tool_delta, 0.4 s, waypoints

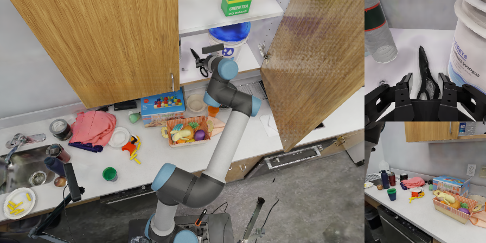R 108 843 794, -24 62 75, 95 0 30, 42. Camera 1431, 0 88 47, 100 0 0

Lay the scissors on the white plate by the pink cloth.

R487501565495500504501
